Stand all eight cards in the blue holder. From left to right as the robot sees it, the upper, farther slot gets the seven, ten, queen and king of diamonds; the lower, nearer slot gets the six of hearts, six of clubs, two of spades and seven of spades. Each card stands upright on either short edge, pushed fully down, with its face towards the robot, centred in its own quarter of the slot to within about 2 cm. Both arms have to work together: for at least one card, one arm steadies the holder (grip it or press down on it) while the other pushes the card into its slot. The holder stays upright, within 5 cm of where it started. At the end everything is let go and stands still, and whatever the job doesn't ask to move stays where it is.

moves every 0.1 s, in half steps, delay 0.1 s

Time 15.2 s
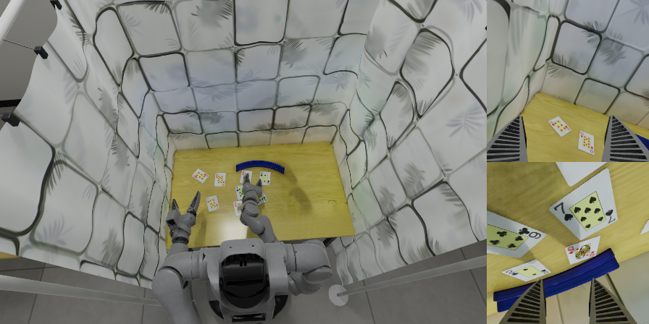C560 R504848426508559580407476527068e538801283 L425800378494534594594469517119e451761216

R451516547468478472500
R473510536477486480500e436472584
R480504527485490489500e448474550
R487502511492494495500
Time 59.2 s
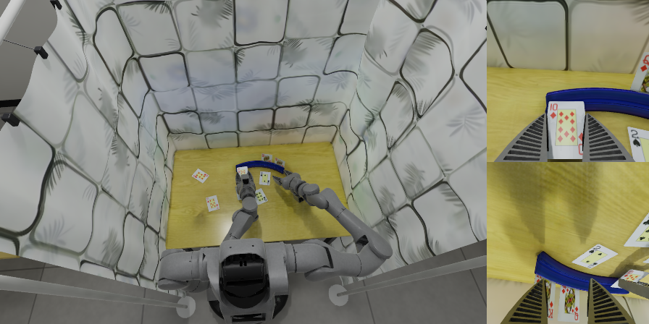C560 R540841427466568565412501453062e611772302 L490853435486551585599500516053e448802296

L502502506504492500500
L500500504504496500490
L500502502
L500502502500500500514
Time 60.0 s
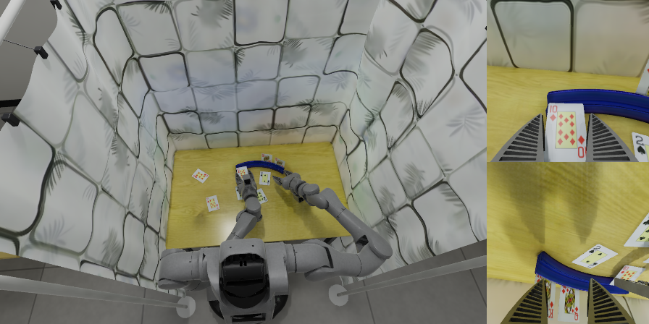C560 R540841427466568565412501453062e610773302 L490854436482549585598500521065e450802298

hold
R496498502496500500500 L500496498
R492496501494502498500 L500490496
R474494502488506495500 L487484483
R456496503484508495500 L474480470498504502500
R439484516482508495505 L438498439496506502500
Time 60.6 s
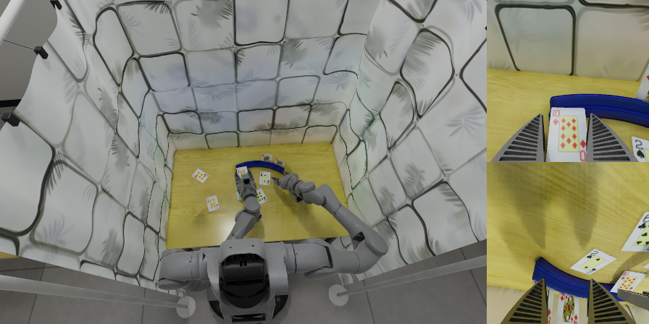C560 R538843426471574561410501456062e606776308 L488850435482549586598499521065e448802295

R428486519478508492505 L410516417494504500500
R412486524476506492505 L397526398486498499500
R402488527476504494500e404500632 L401522393482496499500
R387494532482502497500e416482614 L407516391480494497500
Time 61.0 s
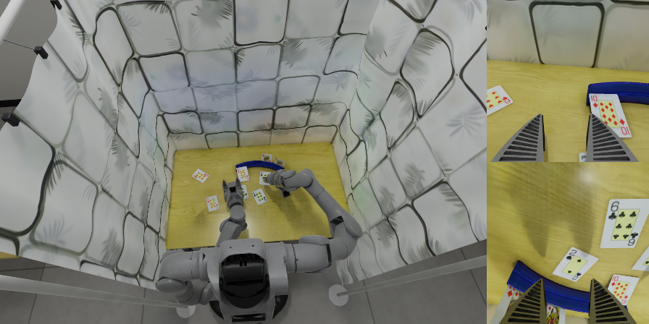C560 R525846426480586546408500461067e588785328 L470851420483553583598500521065e438803279

R390492548490506497500 L410512387480492497500e493478397
R377504539510512507500 L423508396482494497500e499476408
R371516533527516516500e446544468 L437508403482494495500
R395532509531516518500e475552432 L459508433488498497500
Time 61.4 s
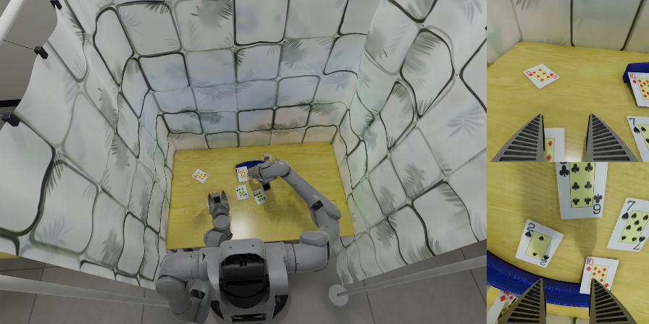C560 R504847434484586548406501467068e572786341 L451851400480563575597500526065e435800261

R427526507533518518500 L477510456492500497500
R454522497523512514500 L492510477
R471522490513508511500 L501506490
R488510497506504504500 L504504496
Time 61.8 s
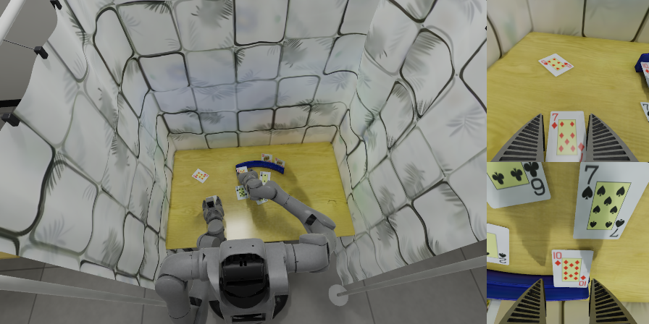C560 R491851437483572567403498477068e569794329 L446852393480566572596500527065e433797255

R491508491 L504502496
R496502496 L502502496
R496502496
R498504498
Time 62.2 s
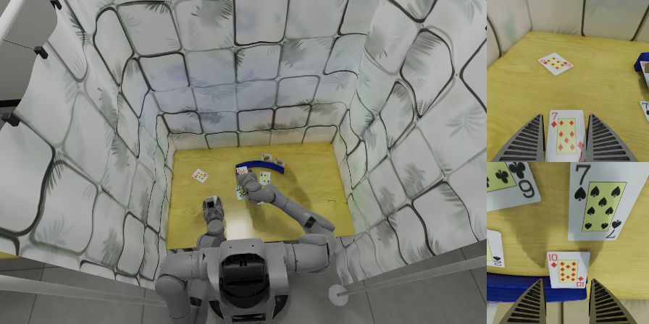C560 R490852437483571568403498478068e569795327 L447852393480567572596500527065e433797255

R496504496
R496502496
R498502498
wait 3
R498510502 L500512502
R496520506 L502522506500498500500
R497518510 L500522506
R499512514 L499516508
R501506512 L500512502
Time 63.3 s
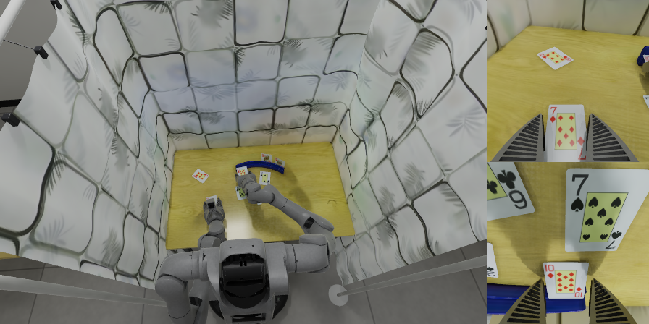C560 R489856436482572567403497477068e568795326 L447857393480567571596500527065e433797255

R501502512 L500508496
R501500510 L503506492500500502496
R501496510 L502506494
R501496508502502502482 L502506494500500500494
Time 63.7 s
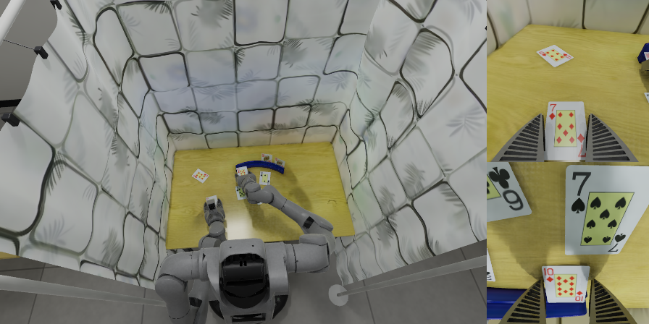C560 R489857437482572567403497477068e567796326 L447858392480567571596500527063e433797254

R501496508502500502482 L502506494
R502496506502500500490 L502506494500500500486
R506496506502502498491 L504506496500500500488
R506496506502502498491 L504506496498500500493
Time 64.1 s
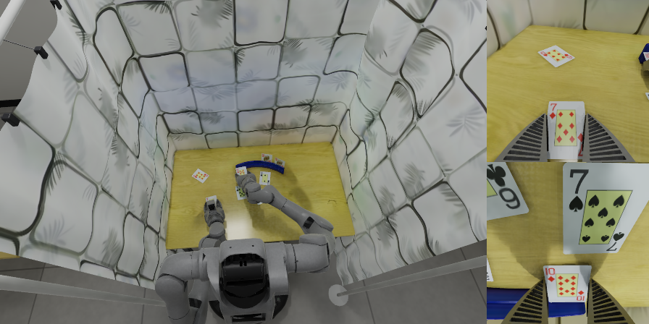C560 R489857437481572567403496477060e567796326 L447858392479566572596500528053e433797254

R504496506 L504506496498500500493
R502496504 L504506496498500500493
R502492502 L504506496
R502488498 L504506496
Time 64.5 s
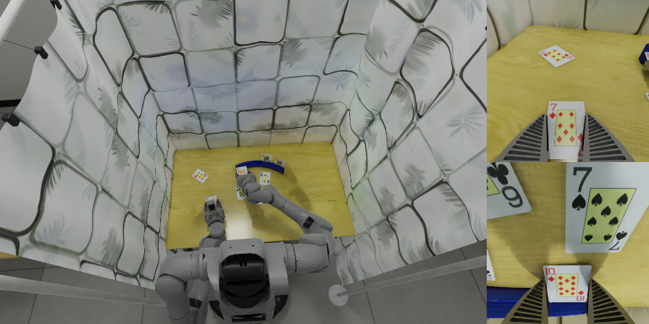C560 R489857438482571568403497478060e568796326 L447858392479566572596500528053e433797254

R501474492506496504490 L504504496
R503466484510494507490 L504500496
R513466485515492509490 L504494494
R515470485519490511490 L504486496
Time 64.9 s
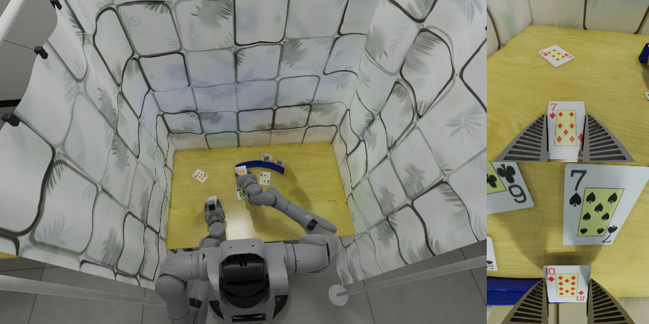C560 R489852436477567571404495474060e573795323 L447858391479567571596500528053e433797254

R521478485521490514490 L500480498
R519482483519490515490 L500476498
R519486481517490517490 L500480498
R521484485517490519490 L500484498
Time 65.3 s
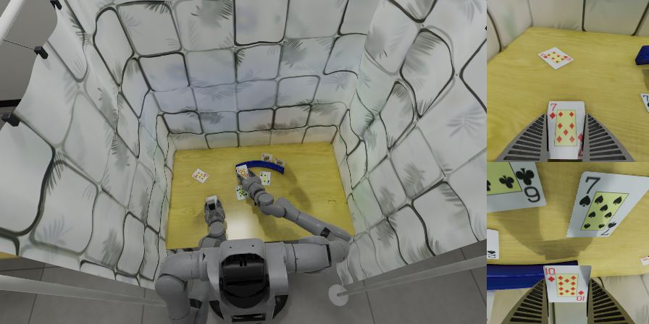C560 R490846433464553577407489465060e585793313 L448855391479567571596500527053e433796253

R523482492512492523490 L498490500
R525486494510494525490 L500494500
R522486496508494527490e519492457
R522488496506496528490
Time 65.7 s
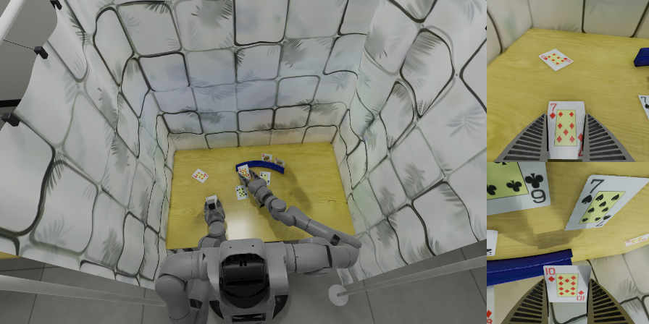C560 R492841431451537579413476457060e593790305 L448853390479567571596500527053e434796253

R521492493498498532490
R520492497493498536490
R522488506489502537490
R522492508483504541490
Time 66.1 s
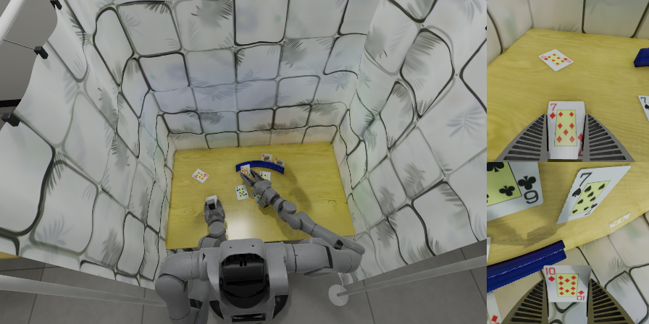C560 R495838430441525577423455455060e594790299 L448853390479567571596500528053e434796253

R517488509475506548490
R519490511466510554490
R515494511458514555490
R511496511454516557490
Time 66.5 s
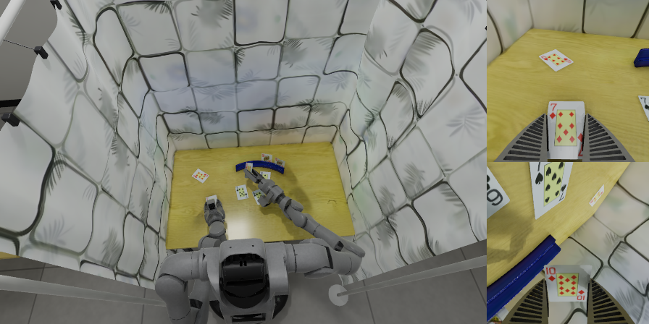C560 R499836432438519576443423472060e593791298 L448853390479567571596500528053e434796253

R507494511454518555490
R505496510452520555490
R503498510452524555490
R503498512452526553490
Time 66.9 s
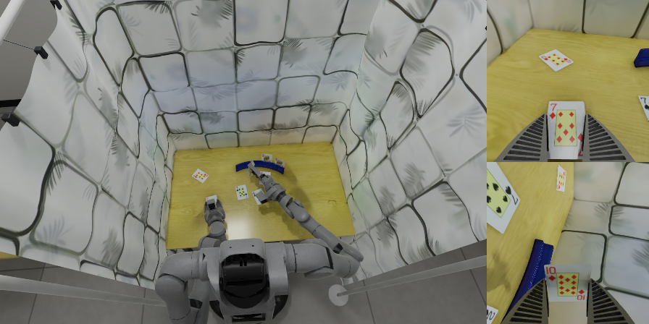C560 R502836436441520578478403509060e590793296 L448853390479567571596500528053e434796253

R503498512452528553490
R505498516454532553490
R505500514456534553490
R505500516458536553490
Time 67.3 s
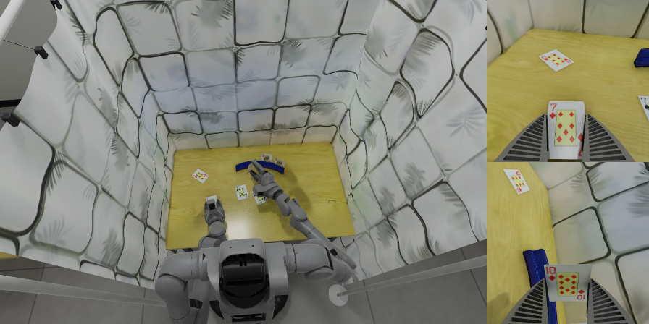C560 R503836439450527582520411542060e581797291 L448853390479567571596500528053e434796253

R505500516460538555490
R505500518460540555490
R503502518462540553490
R503500518464542554490
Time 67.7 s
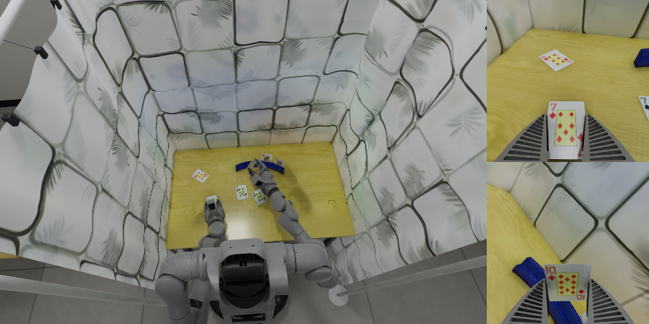C560 R504837442461535585562441552060e564802288 L448853390479567571596500528053e434796253

R501500518468542554490
R501498520470542552490
R501498520474542550490
R501498520476542550490
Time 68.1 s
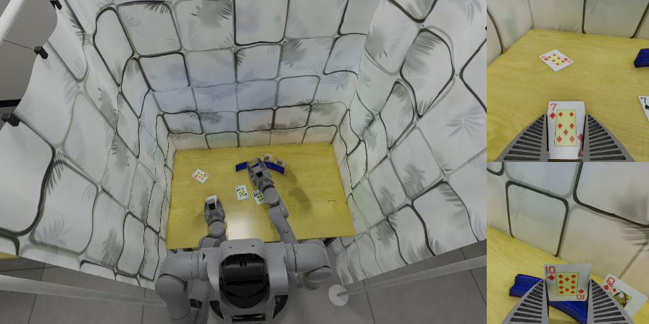C560 R505838445473543586590479538060e542802288 L448853390479567571596500528053e434796253

R497502516479538545490
R495502514481534539490
R495502510488524529490e461484515
R496500506492516522490e491496511
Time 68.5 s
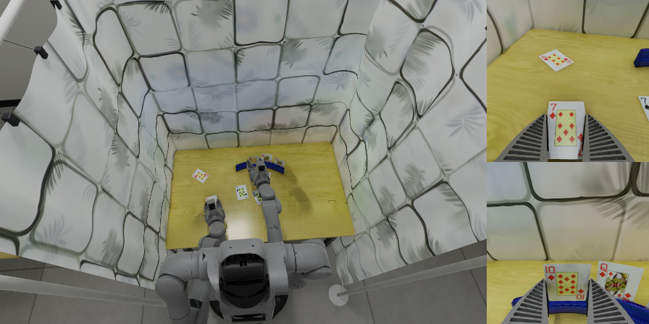C560 R505839448483548586598511514060e523798291 L448853390479567571596500528053e434796253

R504502502497508508490
hold
hold
hold
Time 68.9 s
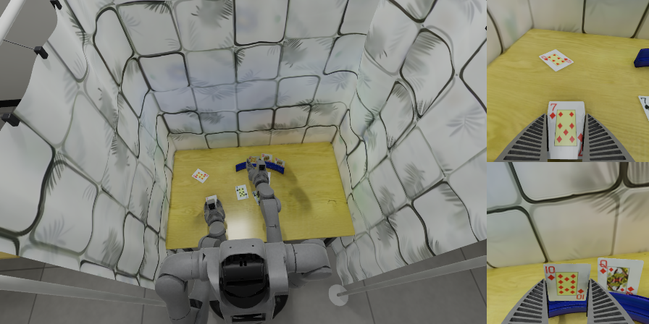C560 R505839449484549586598516509060e522797292 L448853390479567571596500528053e434796253

hold
hold
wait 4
R502496506
R503492512
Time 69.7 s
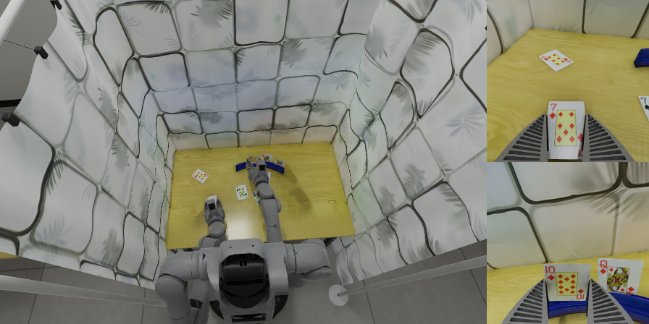C560 R505839449484549586598517508060e522797293 L448853390479567571596500528053e434796253

R499492514
R497496512e529512514
R497500514e535514517
R499500518
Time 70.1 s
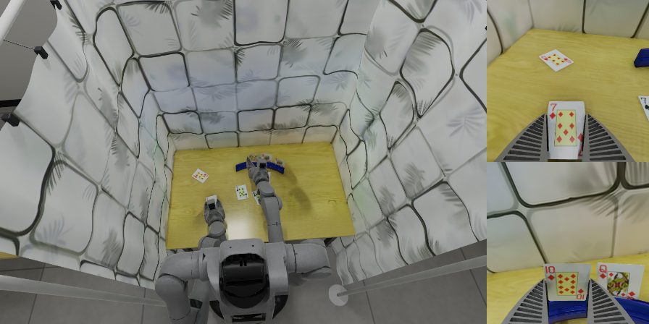C560 R505838451485549586598518507060e524798295 L448853390479567571596500528053e434796253

R495498516
R493496512
R495498508e520508505
R496498506e524508504
